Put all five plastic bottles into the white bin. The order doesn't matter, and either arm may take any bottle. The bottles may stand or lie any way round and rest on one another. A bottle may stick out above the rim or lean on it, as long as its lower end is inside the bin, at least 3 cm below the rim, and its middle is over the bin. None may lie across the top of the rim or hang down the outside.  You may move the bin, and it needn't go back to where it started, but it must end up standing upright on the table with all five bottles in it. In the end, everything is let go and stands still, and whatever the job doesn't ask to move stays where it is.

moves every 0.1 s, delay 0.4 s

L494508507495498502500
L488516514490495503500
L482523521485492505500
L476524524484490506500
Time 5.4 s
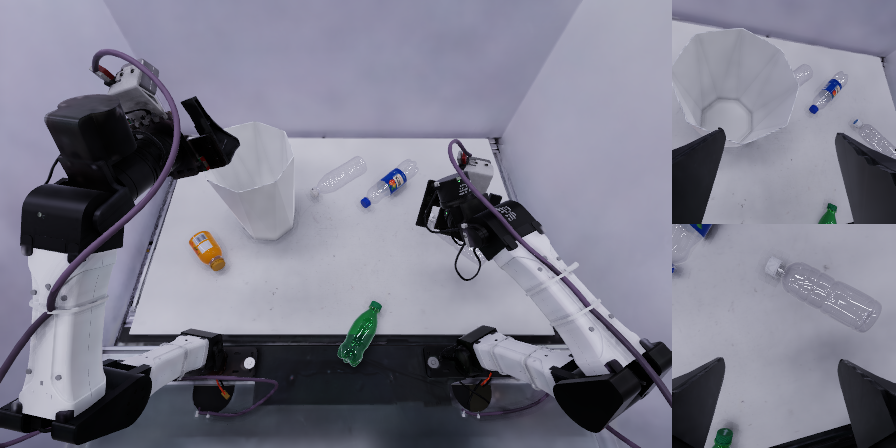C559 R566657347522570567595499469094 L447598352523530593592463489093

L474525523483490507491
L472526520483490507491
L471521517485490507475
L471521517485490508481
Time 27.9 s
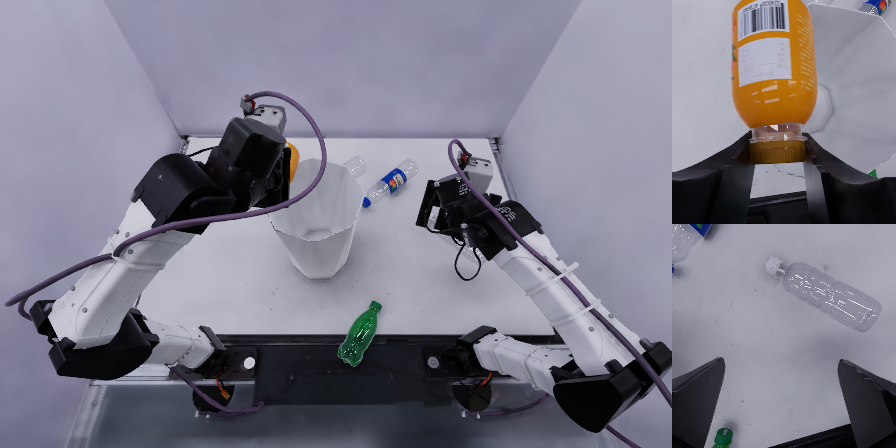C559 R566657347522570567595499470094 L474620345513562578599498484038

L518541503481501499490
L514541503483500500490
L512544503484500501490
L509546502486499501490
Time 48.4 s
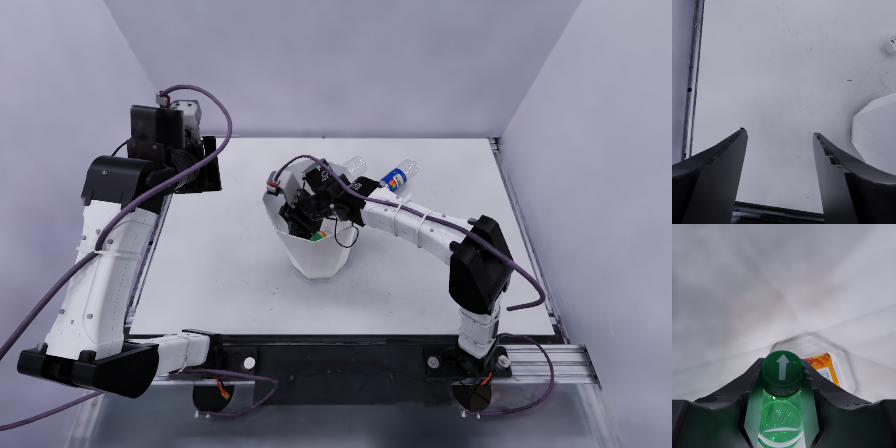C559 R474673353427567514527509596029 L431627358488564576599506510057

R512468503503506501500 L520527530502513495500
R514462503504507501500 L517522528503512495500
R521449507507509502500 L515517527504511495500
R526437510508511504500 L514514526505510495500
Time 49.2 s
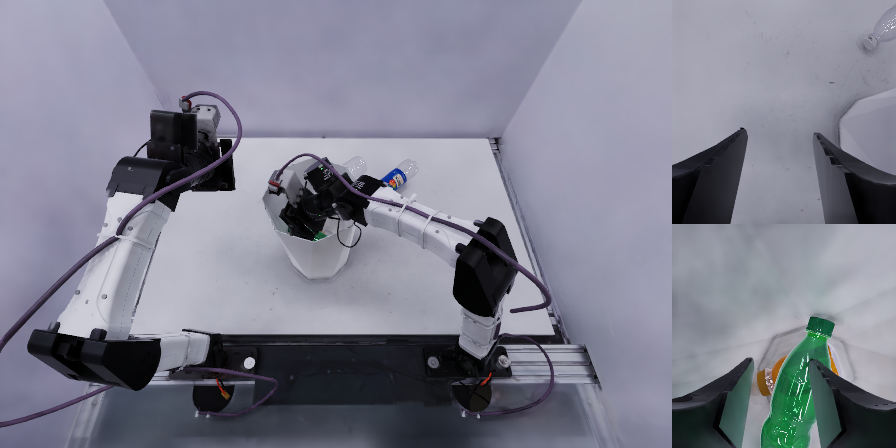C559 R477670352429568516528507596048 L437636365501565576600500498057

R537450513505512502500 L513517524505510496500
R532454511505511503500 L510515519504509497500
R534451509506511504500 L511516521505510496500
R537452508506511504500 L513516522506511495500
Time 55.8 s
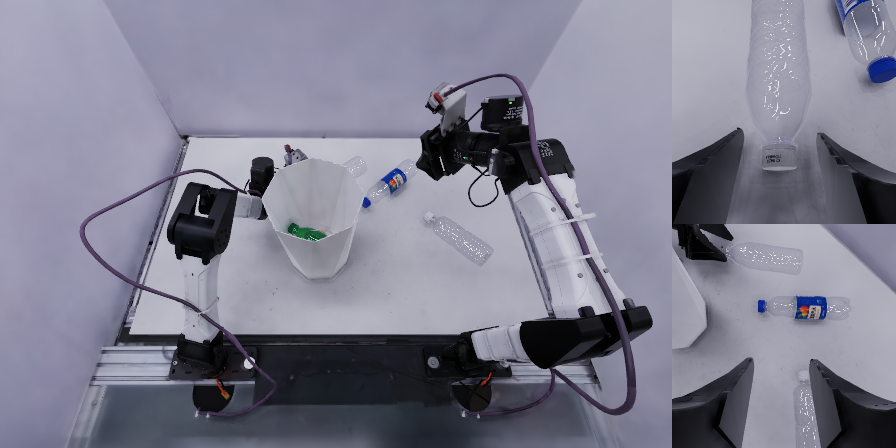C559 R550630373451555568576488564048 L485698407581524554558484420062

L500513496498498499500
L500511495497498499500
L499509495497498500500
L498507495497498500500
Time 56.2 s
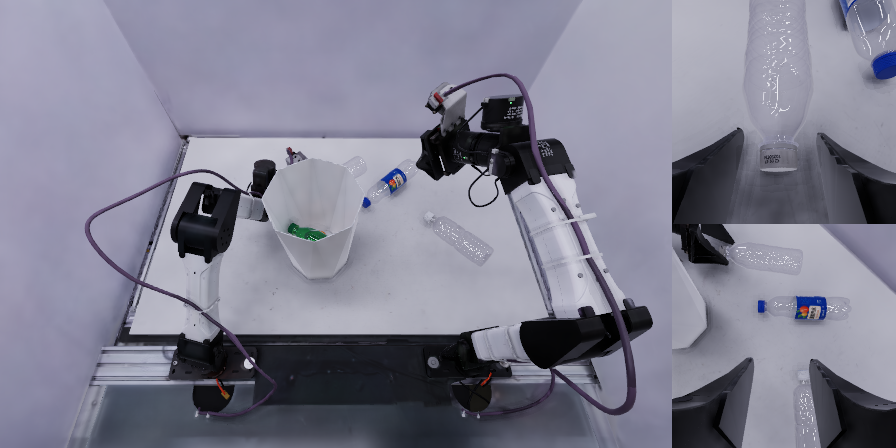C559 R550630373451555568576488564048 L486700407581524554558484420062

L498506495497498500500
L498506495497499500500
L499505496
L499502498
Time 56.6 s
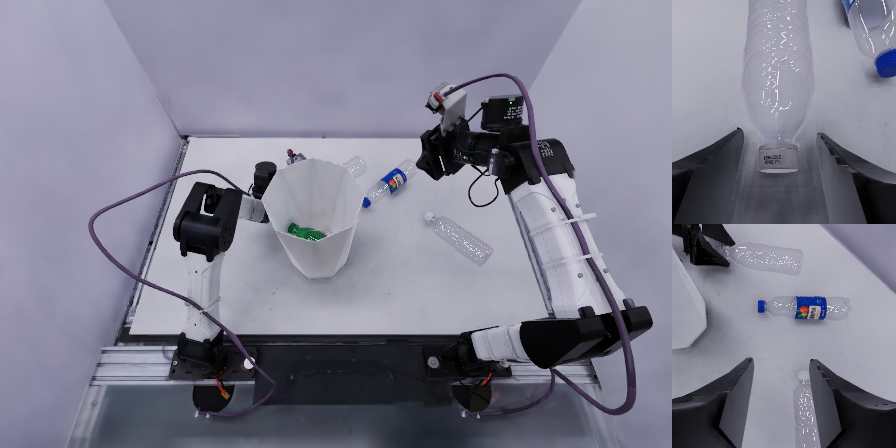C559 R550630373451555568576488564048 L486702407581524554558484420062

hold
L500500499499500500460
L500499500500500500460
L500499500500500500460
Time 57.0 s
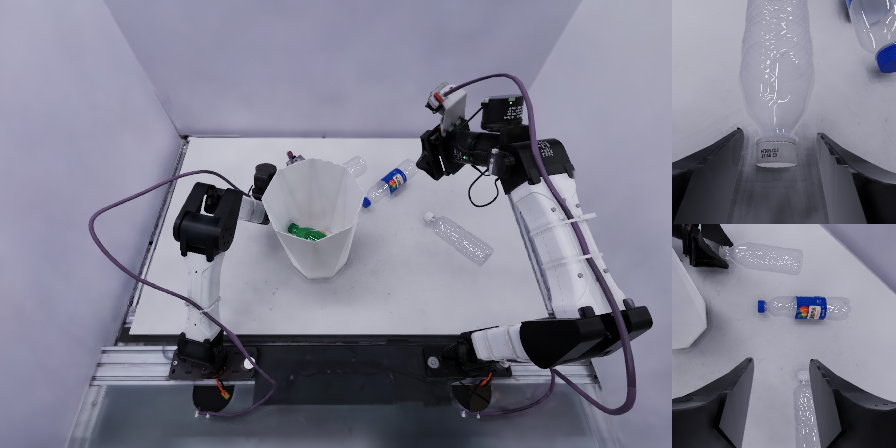C559 R550630373451555568576488564048 L486703406580525554559482421062

L500499500500500500472
L500499500500500500473
L500499500500500500473
L496480500502501502490
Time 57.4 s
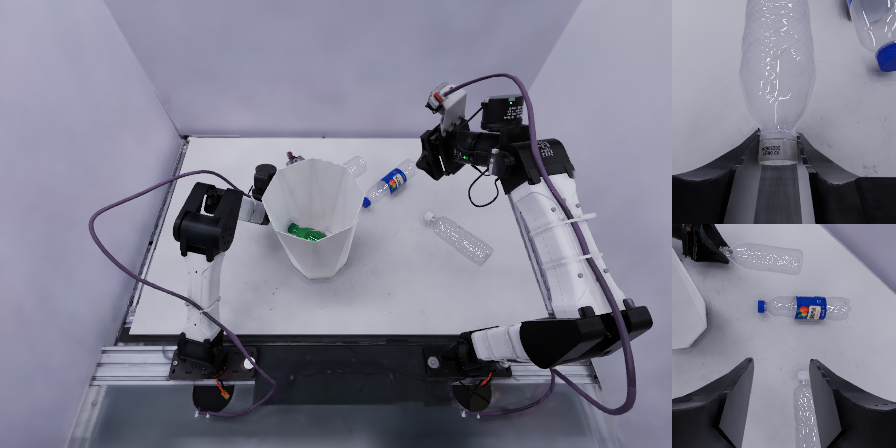C559 R550630373451555568576488564048 L486703405580525554559482422028

L492461500505501504490
L485439499508502507490
L481419499511504509490
L482433501510503508490
L485458502507502505490
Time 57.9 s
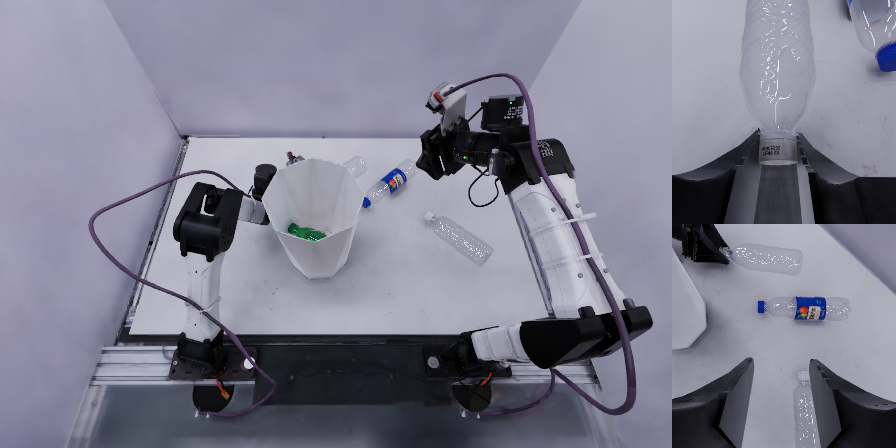C559 R550630373451555568576488564048 L486703405580526554559481422028

L490485503503502503490
L493500500499502502490
L494498501
L495496503
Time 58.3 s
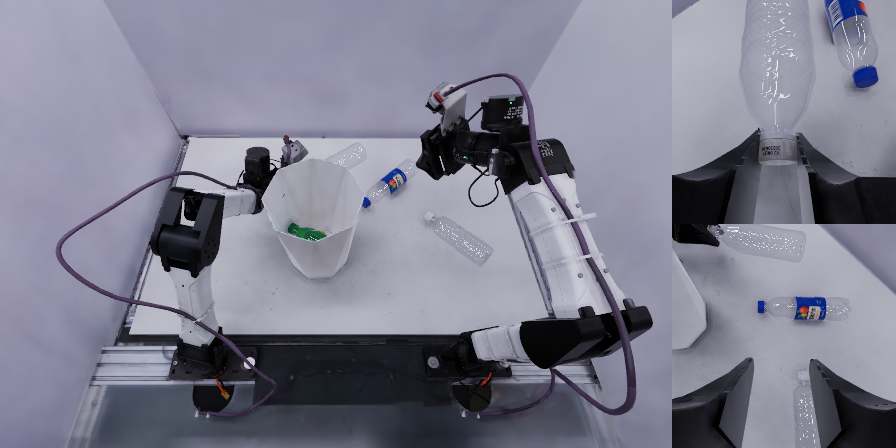C559 R550630373451555568576488564048 L483684405579526555559492419028

L496494504
L497492504
L500493503
L501496501
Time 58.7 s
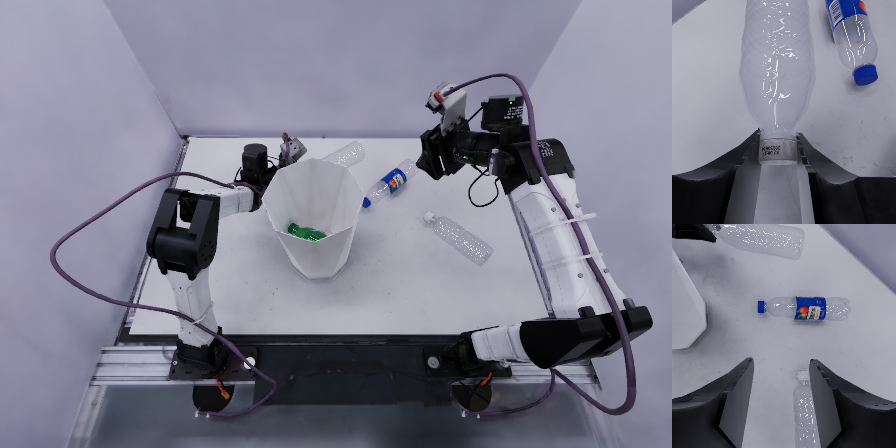C559 R550630373451555568576488564048 L482684404579528554558492419028

L501498501
hold
hold
hold
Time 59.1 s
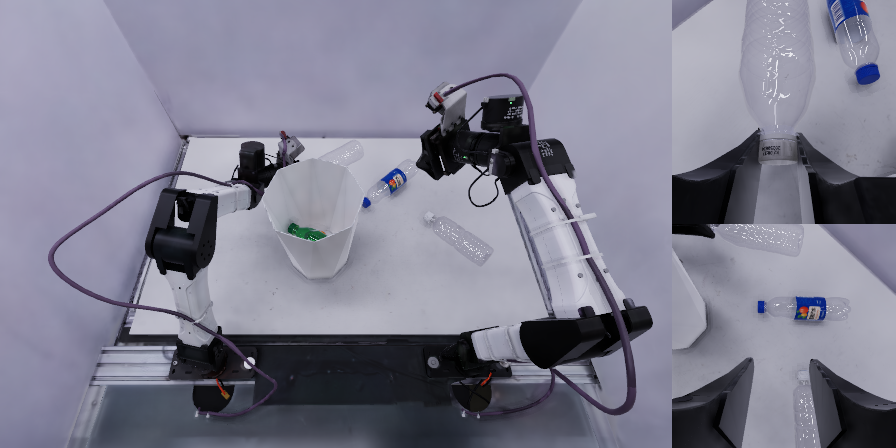C559 R550630373451555568576488564048 L481683405580528554557493418028

hold
hold
L493482498500498499490
L486464497499497498490
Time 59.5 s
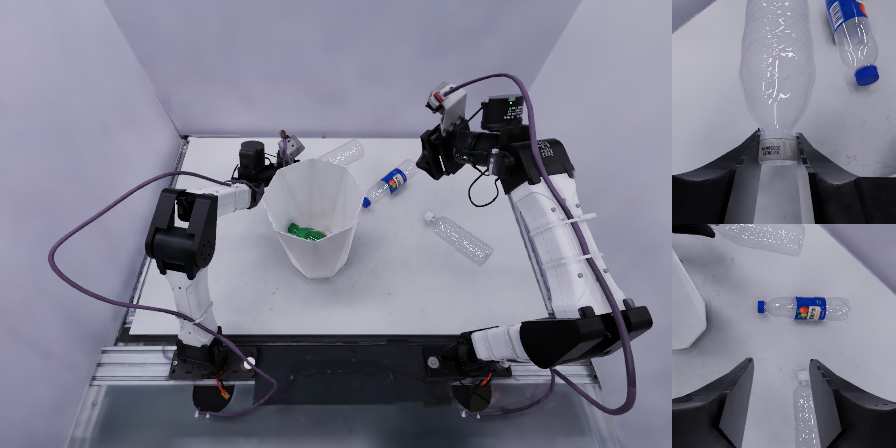C559 R550630373451555568576488564048 L481682405580527554557494418028

L478443494498495497490
L473422493499494496490
L474413488499494495490
L477417483497494495490
L481429475493494496490
L483439470489493497490
L487444463487493498490
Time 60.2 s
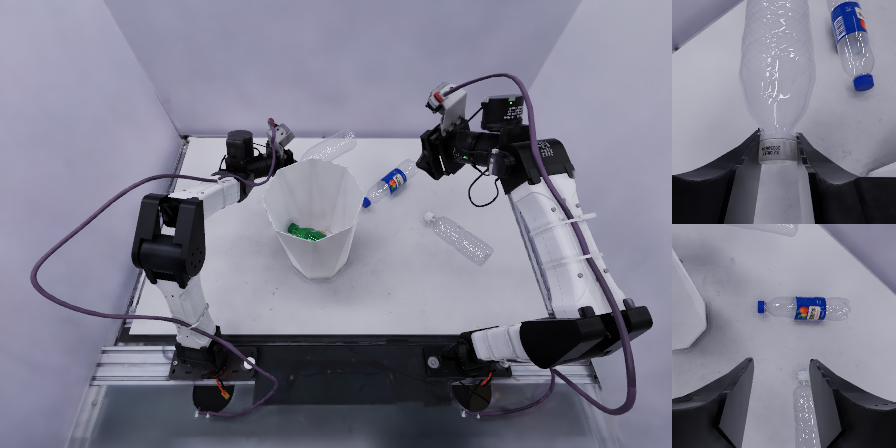C559 R550630373451555568576488564048 L473664405577525558562493422028

L490445458487492499490
L493450452487490500490
L496456448487489501490
L500468447487490502490
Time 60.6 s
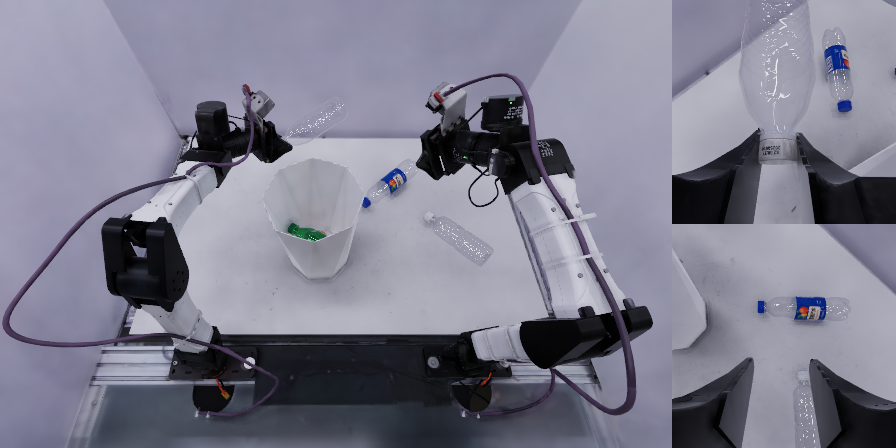C559 R550630373451555568576488564048 L469643400575523561565491424028

L503476449487492502490
L504485452487493503490
L502491455487493503490
L501493456488493503490
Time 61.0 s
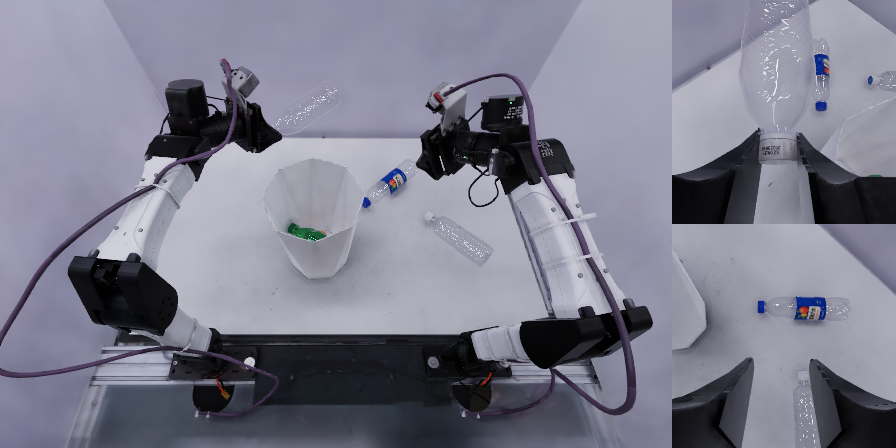C559 R550630373451555568576488564048 L466624388571526565570486430028

L501493454489493503490
L500492453490493503490
L500492453490494503490
L498494453489494504490
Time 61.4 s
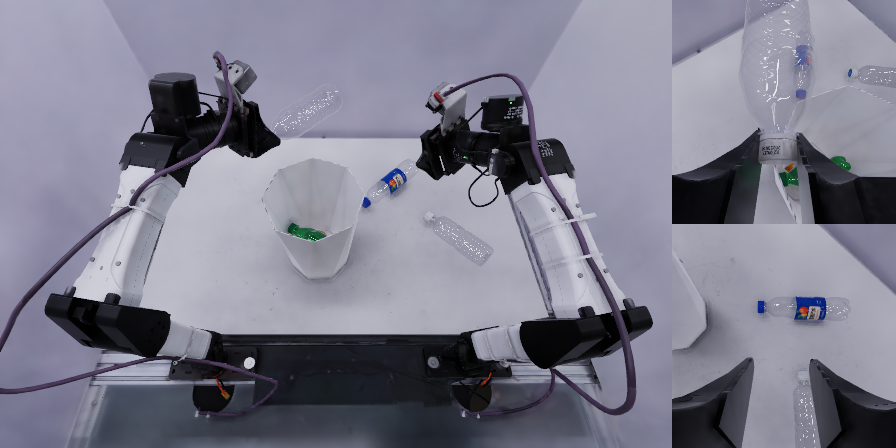C559 R550630373451555568576488564048 L468615374568533566573483434028

L498497453488494504490
L497502453485494505490
L496505452483494506490
L496509456479493509490
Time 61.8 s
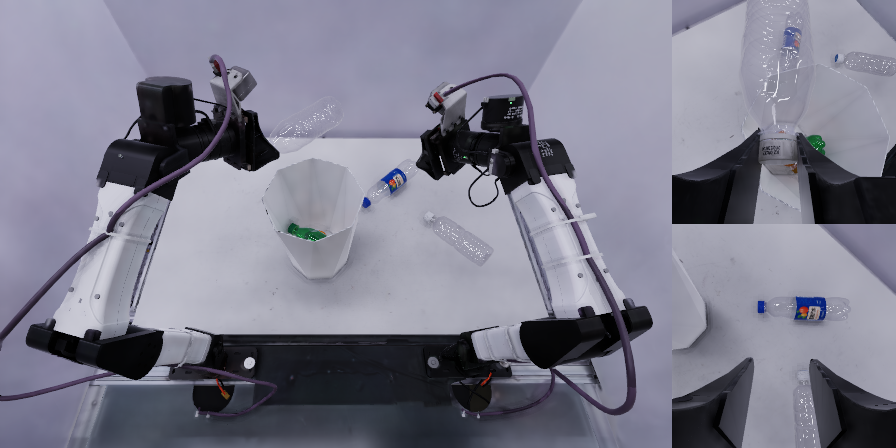C559 R550630373451555568576488564048 L469610361565539565575480437028

L497515458476493511490
L501529471473493514490
L503544482470493517490
L505554494472493519490
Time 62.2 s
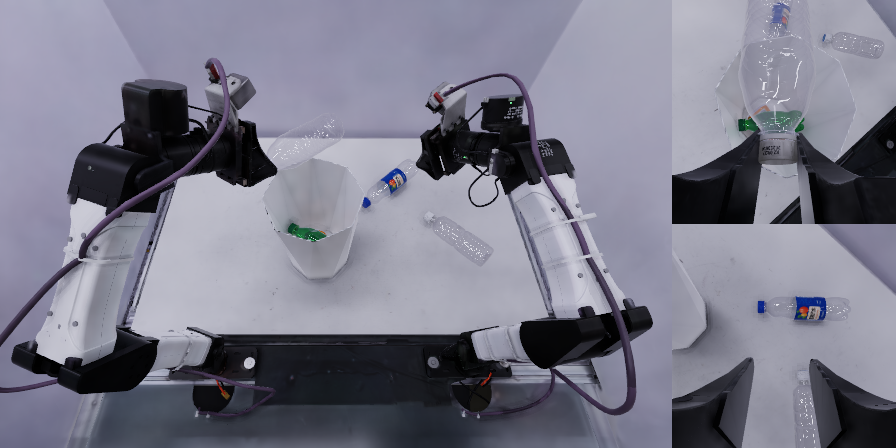C559 R550630373451555568576488564048 L470606347563547562577477440028

L506554501477493519490
L506550504483494517490
L507545506487495516490
L507546507489496515490
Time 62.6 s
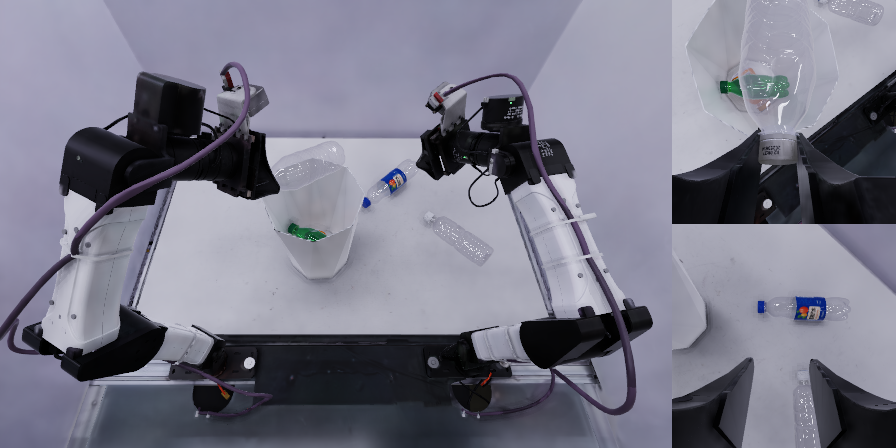C559 R550630373451555568576488564048 L473609339556564552580473447028

L509549509489496516490
L509552509490497516490
L510549510493498515490
L507537508496498511490
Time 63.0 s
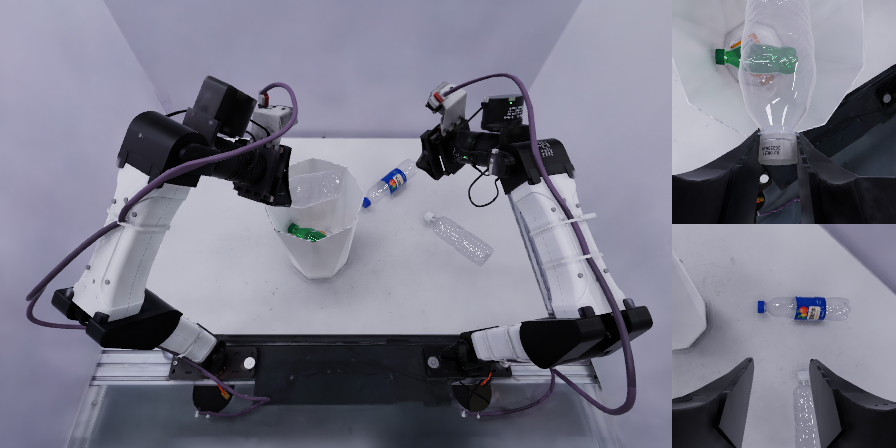C559 R550630373451555568576488564048 L477621341545578542585476453028

L506532508498498509490
L506529507499499508490
L506530506499499509490
L506527505499499508490
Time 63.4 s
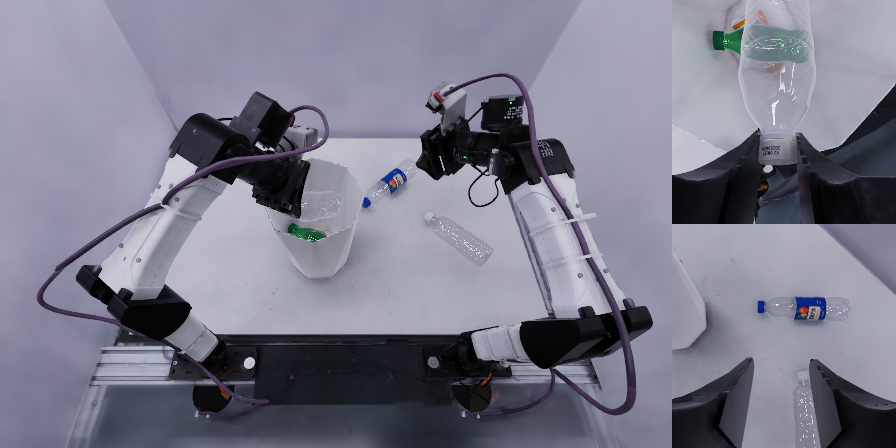C559 R550630373451555568576488564048 L480633342535588533587483455028

L504526504499500508490
L502524503500501508490
L502523501500501508490
L502522501500502508490
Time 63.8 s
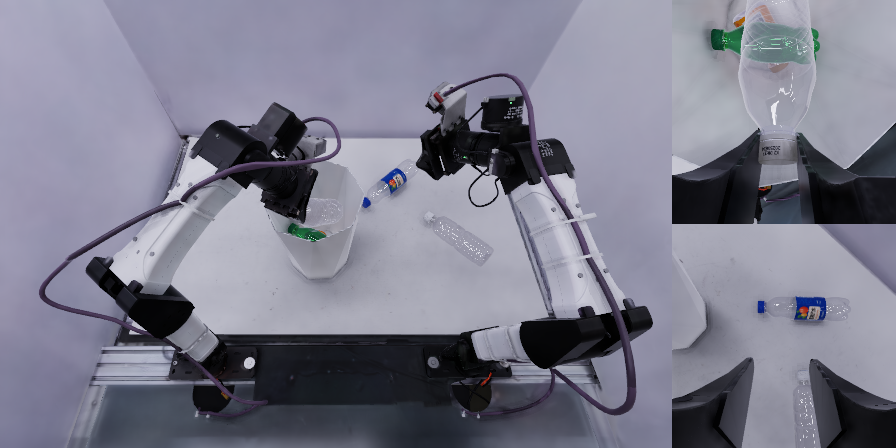C559 R550630373451555568576488564048 L481639343530590532588487454028

L501521501500502507490
L500522501500502507490
L500521500500502507490
L500517500501502507490
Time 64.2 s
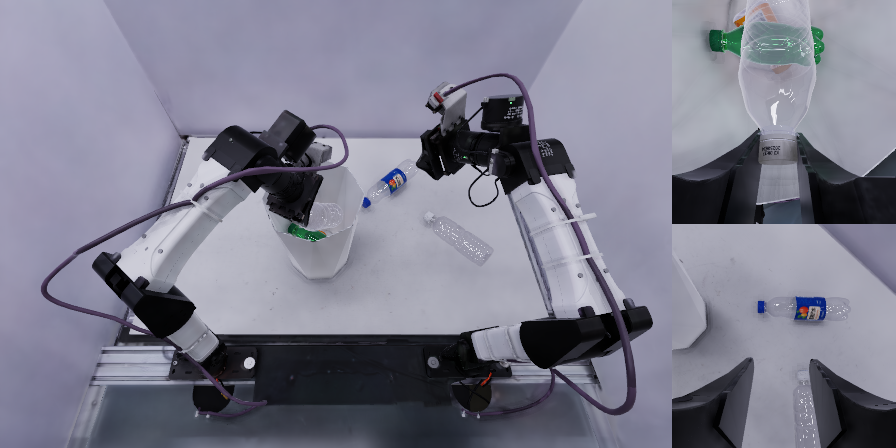C559 R550630373451555568576488564048 L483643343528591531588489453028

L499513501501502506490
L498511501501501505490
L498511501500501505490
L498512501500500505490
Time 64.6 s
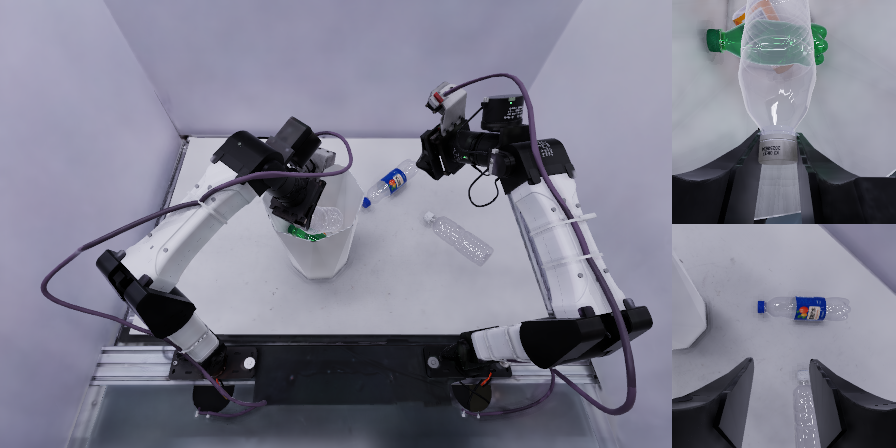C559 R550630373451555568576488564048 L483646343526592530587491452028

L498512500500500505490
L498510500500500504490
L499507500500500503490
L500503501
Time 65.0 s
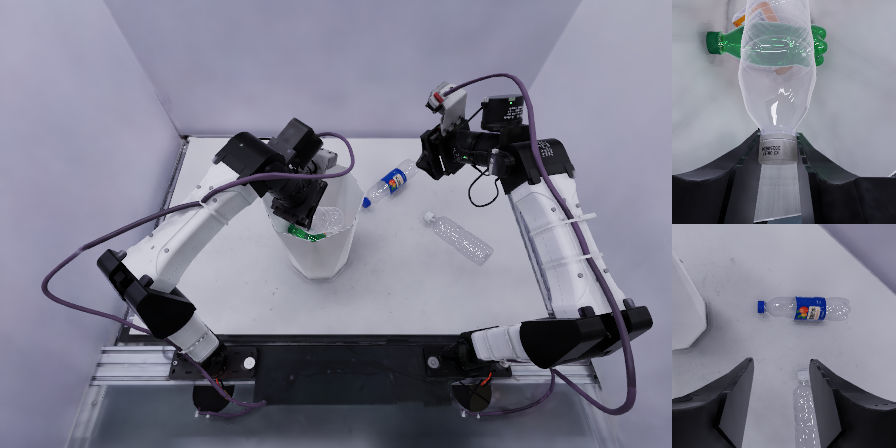C559 R550630373451555568576488564048 L483646343525592531587492451028

hold
hold
hold
hold
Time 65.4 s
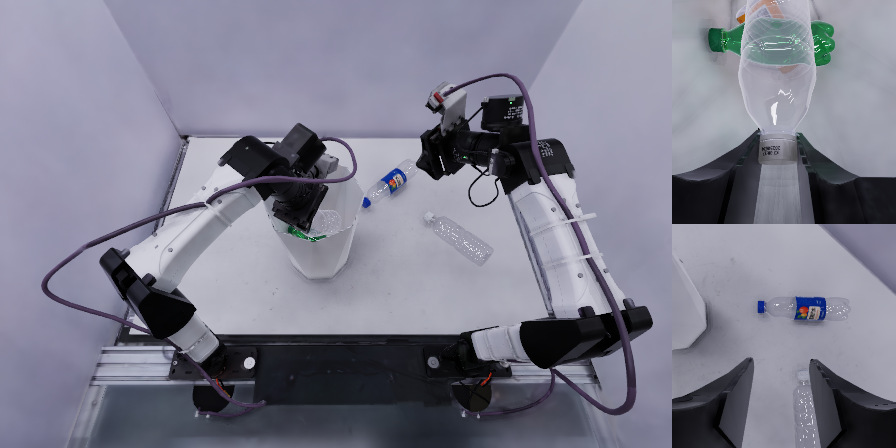C559 R550630373451555568576488564048 L483649343522592531587496451028

hold
hold
hold
R504512502496500498500 L500499500500500500520
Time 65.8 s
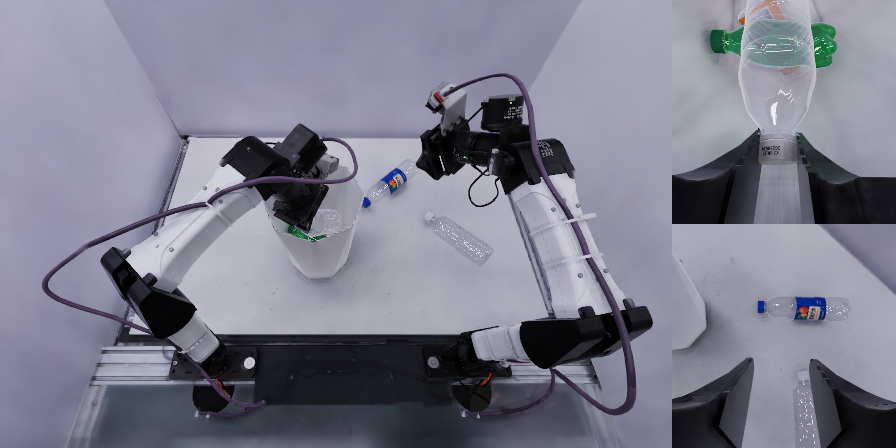C559 R550630373451555568576488564048 L483649343522593531587496451028

R508524504492500495500 L500499500500500500520
R512538507488500492500 L500498499500500500519
R516549508484500489500 L500497500
R519551505482501488500 L498482502504499498500
R519548502483501488500 L497467504507497496500
R518537499486501490500 L496460504509496495500
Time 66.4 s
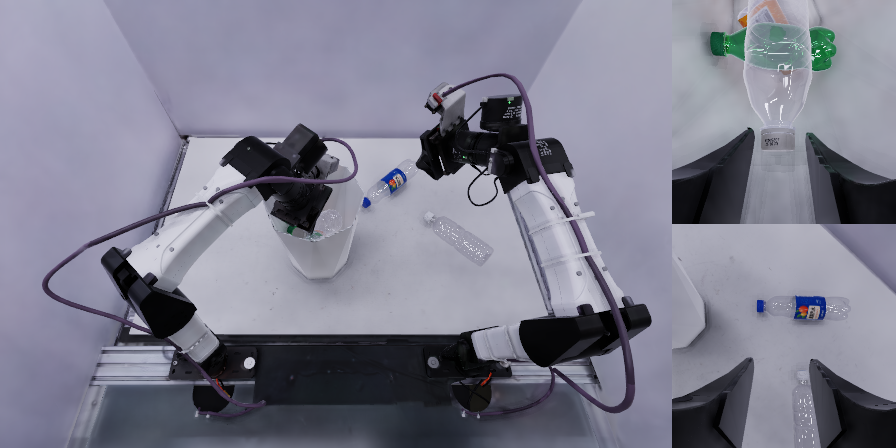C559 R551631374452557567575488565048 L483649343522593531587496451046

R517532498487501491500 L486455501510495495500
R517531498488500491500 L476459495509494496500
R517533499487500490500 L468457491509493496500
R519542499484500489509 L459455488510492496500
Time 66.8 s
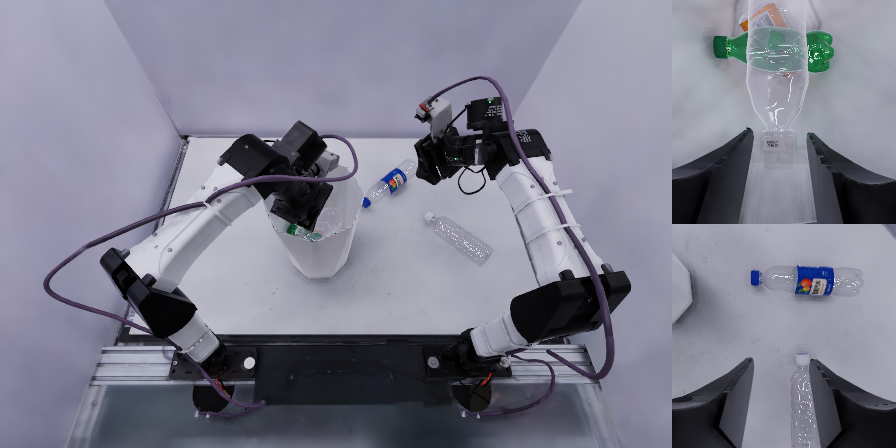C559 R554645377457570557574491567048 L484645344523591534587496451047

R521547499482501488509 L451457487511490496500
R523550499481501487512 L447468484509490497500
R524551497480501487507 L446478482507490498500
R525549496481500487506 L446489481505491500500
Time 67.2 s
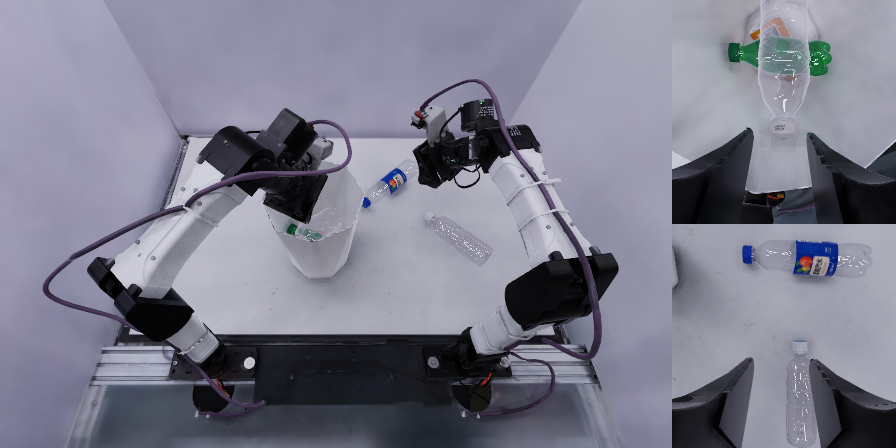C559 R557652379462578551573491568049 L481637344525587541588497453047

R525548496481500487500 L448495482504492501500
R525548494481500487500 L451497482504492501500
R524545494481499487500 L454497482504493501500
R520534491484499490500 L467497485503496500500
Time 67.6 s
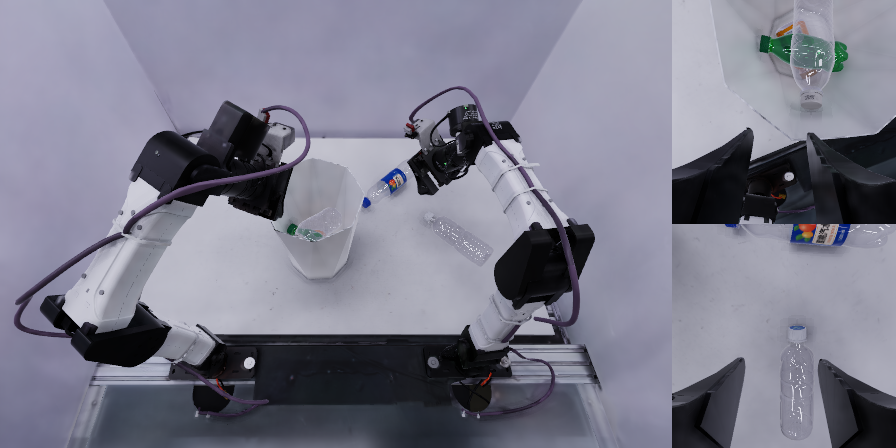C559 R562666381471588538572494569062 L467627340525581552592497461047

R519529490486500491500 L472497486503497500500
R518524489487500491500 L477499487502497500500
R517522489488500492500 L478500487502497500500
R516523489487500493500 L480498488502497499500
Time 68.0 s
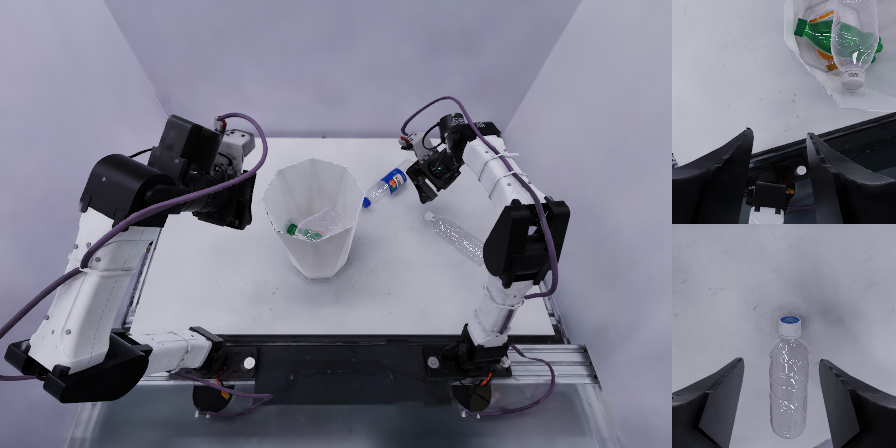C559 R567679384480595525571497570063 L452627335518579558596499471047

R513518487489500494500 L486497490
R511511486491500495500 L489498491502499499500
R509505486492500497500 L491500491
R508503486493500497500 L490501491501499500500
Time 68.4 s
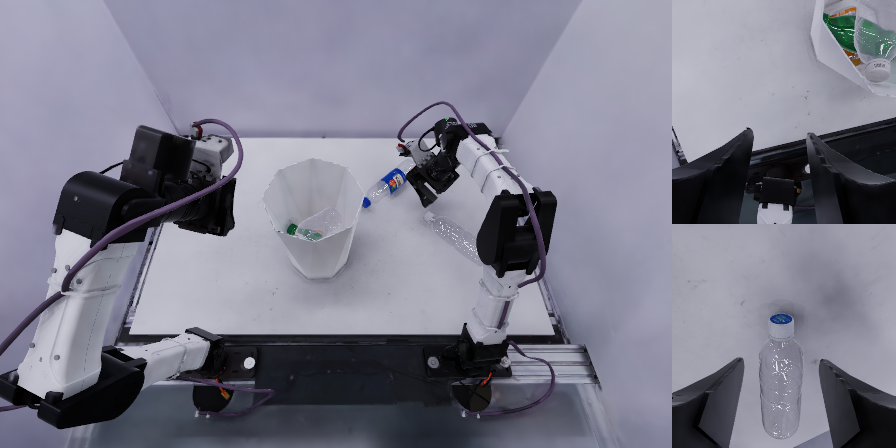C559 R570686385486597519571497571063 L445627333515578561597501475047

R507503486493500498500 L490498492
R507505486493500498500 L490498492502499499500
R506504487493500498500 L490498492502498499500
R505504490495501498500 L492499493
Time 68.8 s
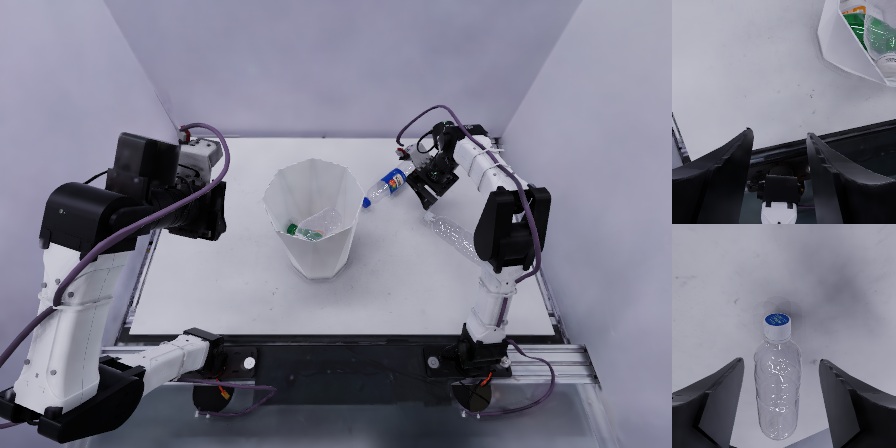C559 R571688385488598516571497571063 L442627331514577562597501477047

R502504494496500499500 L496498494
R500502497 L498498496
L499499497
L499499497
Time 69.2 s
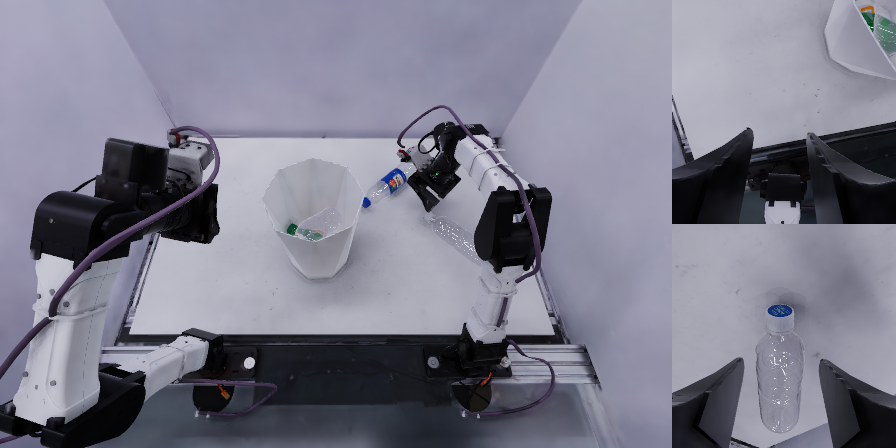C559 R572689382490599512571499571063 L439626329512576564598502479047

R499499502 L499499497
R499499502 L499499497
R499499502 L499499497
L500500498
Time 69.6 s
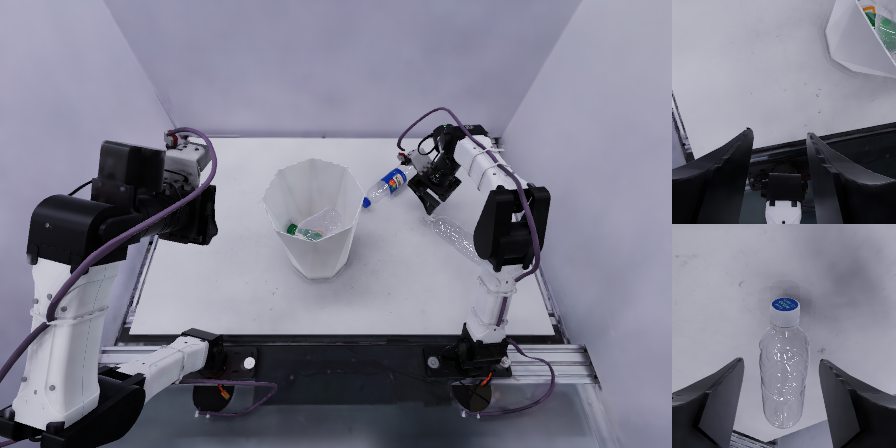C559 R573689381491599509571501571063 L439626329512576564598502479047

hold
hold
hold
R500513501
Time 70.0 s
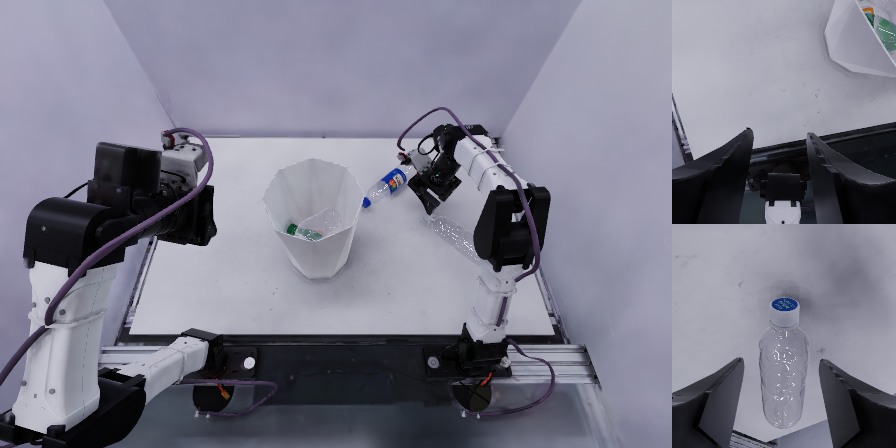C559 R573689381491599509571500571063 L438626328513575565598501480047

R501527501500501500500
R501540500
R501551498
R501549500
R501544503
R501532504
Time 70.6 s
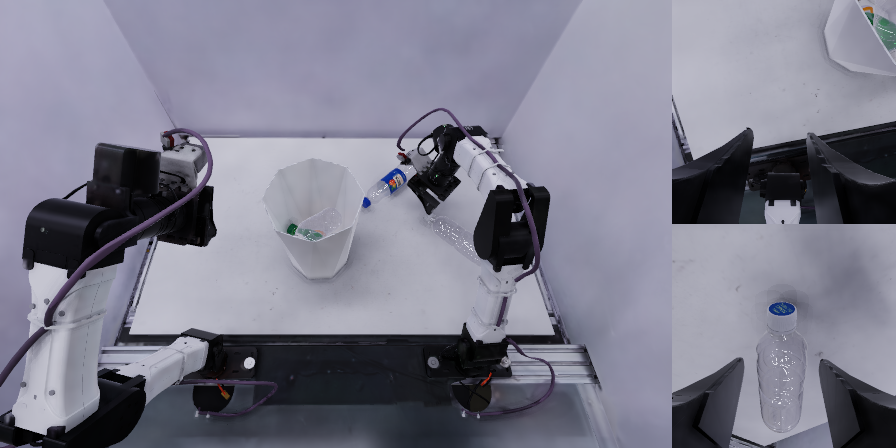C559 R573692382491599510571500571063 L438626328513575565598501480047

R501524503
R501515502502501500460
R501511500501501499460
R501509497500501499460
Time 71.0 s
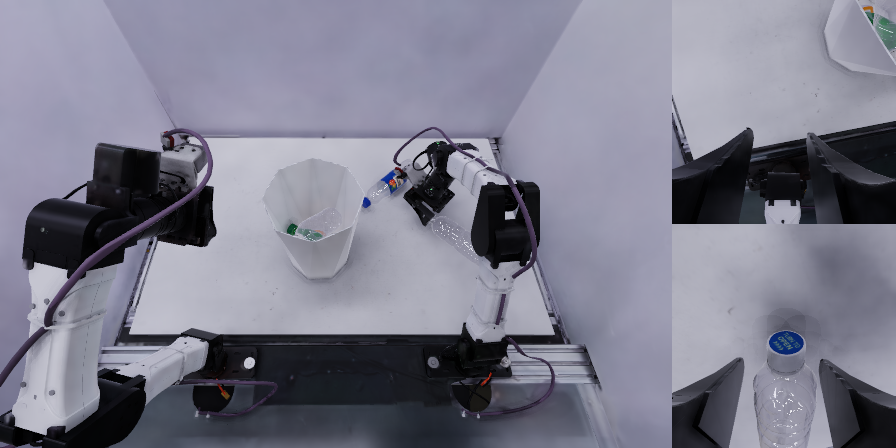C559 R573705381491599507571501571063 L438626328513575565598501480047

R502509495499501499471
R502509495499501499472
R501509495499501499472
R497489496502504502490
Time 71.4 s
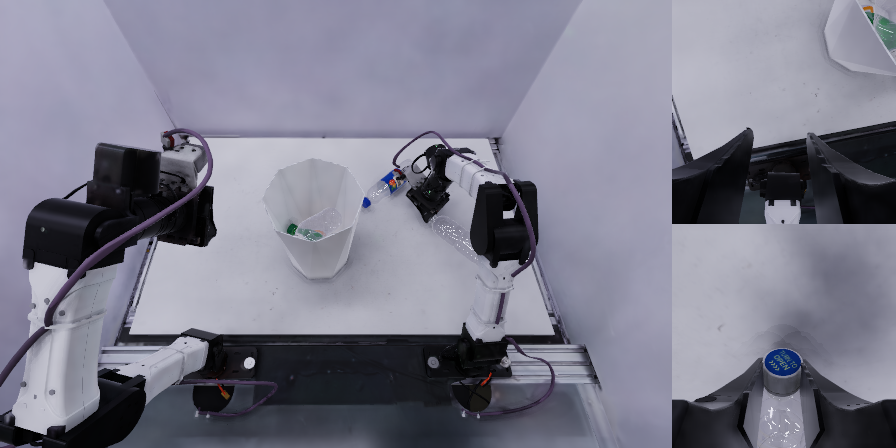C559 R573707382491599510571500571029 L438626328513575565598501480047

R493468498506507505490
R486444500512511509490
R480422503518514513490
R481429503516512512490
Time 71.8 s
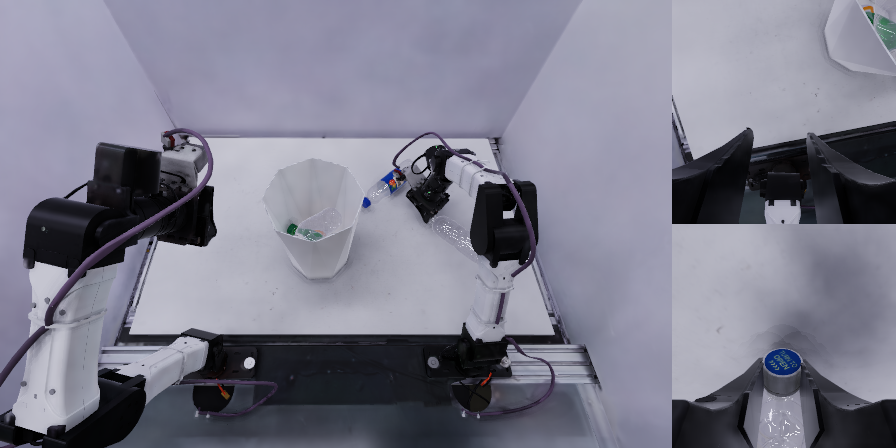C559 R573708382491599510571499571029 L438626328513575565598501480047

R485449502512508510490
R489476499505505506490
R491492498500503505490
R492494498500502504490
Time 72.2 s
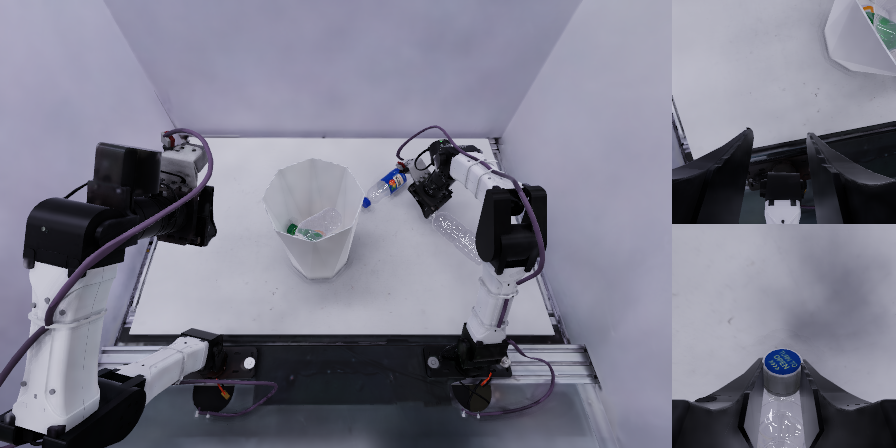C559 R571698383488597520576497565029 L438626328513575565598501480047

R493494498500501504490
R494494498
R496494499
R497494499
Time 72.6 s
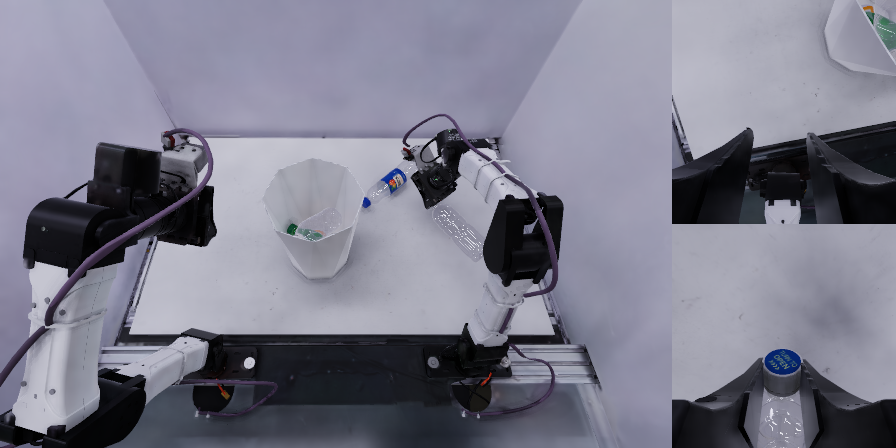C559 R570690383485595527579495561029 L438626328513575565598501480047

R498494499
R499494500
R499494500
R500494501
